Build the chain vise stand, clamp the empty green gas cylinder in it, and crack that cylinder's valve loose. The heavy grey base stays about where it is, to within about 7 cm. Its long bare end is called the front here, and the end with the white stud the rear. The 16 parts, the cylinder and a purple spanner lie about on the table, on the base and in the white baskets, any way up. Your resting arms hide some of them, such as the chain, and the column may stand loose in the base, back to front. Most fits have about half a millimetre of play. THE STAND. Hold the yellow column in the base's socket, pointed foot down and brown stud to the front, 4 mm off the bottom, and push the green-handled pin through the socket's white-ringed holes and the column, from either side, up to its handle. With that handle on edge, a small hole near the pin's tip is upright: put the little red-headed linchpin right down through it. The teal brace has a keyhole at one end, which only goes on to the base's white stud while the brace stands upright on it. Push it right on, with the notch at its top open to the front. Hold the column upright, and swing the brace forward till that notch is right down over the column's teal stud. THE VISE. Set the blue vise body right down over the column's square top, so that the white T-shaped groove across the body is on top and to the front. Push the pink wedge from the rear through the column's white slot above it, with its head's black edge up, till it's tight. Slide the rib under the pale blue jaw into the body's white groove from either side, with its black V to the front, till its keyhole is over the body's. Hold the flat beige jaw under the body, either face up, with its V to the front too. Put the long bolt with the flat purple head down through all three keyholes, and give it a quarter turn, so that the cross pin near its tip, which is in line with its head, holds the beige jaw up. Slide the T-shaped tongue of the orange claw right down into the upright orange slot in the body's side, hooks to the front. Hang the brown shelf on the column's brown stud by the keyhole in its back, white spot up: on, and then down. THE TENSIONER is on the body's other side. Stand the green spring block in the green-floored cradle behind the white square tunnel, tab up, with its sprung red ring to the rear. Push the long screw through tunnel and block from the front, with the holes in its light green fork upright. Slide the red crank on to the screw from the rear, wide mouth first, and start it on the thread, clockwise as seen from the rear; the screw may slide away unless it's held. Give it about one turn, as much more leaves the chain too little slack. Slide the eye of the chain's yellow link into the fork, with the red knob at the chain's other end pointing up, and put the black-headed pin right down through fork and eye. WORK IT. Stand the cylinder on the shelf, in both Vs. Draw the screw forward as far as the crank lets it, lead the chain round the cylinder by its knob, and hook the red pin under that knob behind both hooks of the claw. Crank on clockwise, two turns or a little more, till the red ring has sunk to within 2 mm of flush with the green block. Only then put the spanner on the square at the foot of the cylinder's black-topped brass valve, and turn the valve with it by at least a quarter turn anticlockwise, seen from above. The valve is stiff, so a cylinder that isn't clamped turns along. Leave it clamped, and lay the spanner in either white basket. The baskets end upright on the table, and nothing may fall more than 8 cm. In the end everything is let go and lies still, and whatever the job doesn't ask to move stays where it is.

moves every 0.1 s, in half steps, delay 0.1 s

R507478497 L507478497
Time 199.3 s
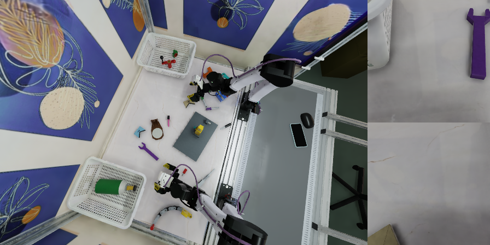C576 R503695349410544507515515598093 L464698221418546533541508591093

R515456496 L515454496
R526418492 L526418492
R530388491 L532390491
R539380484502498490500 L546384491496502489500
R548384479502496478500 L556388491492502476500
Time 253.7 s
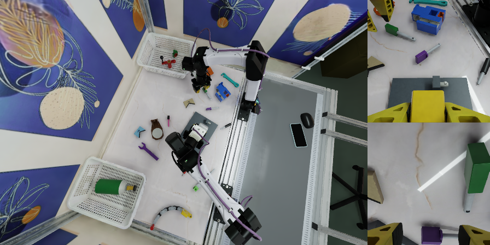C576 R525696348512596475590500543039 L519667283546548575585501448022

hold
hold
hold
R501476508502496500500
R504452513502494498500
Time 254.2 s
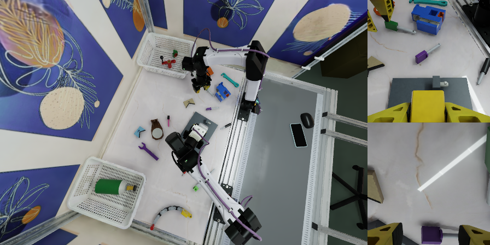C576 R525696348512596475590500544039 L519667283546548575585501448022

R501430531504488503500
R503420545506484503500
R520448564506474499500
R534480576507464495500
R541506559504468488500
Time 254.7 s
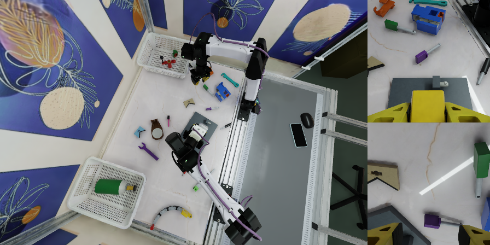C576 R522682356506597477586507550039 L519667283546548575585501448022

R540530541502472486488
R535538524502476488488
R531544519502480490493
R530548515502484490500
R519540519505488495500
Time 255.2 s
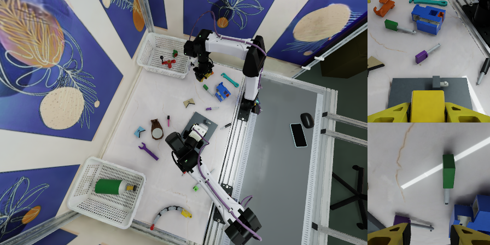C576 R528686362515596476579503561028 L519667283546548575585501448022

R509538520507490497500
R505536519506492499500
R503538517506494499500
R505538517506496499500
R505536517506496499500
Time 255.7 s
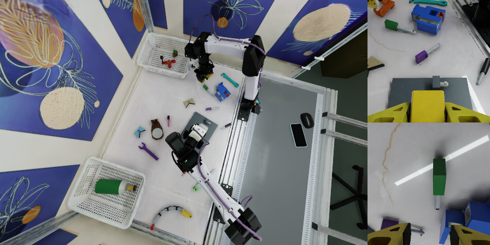C576 R530690363517596476577502564028 L519667283546548575585501448022

R503536517508496499500
R503534517508496499500
R504530515506496499500
R502524514506496499500
R502520512506498499500
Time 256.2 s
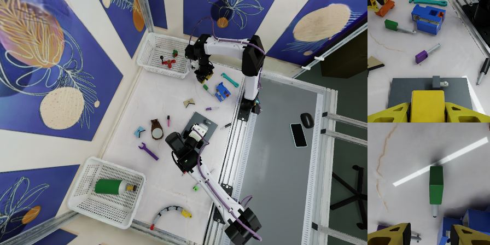C576 R530693363518596476576502565028 L519667283546548575585501448022

R504518511506498499500
R504516511506498499500
R504516511506498499500
R502512511506498499500
R501508508
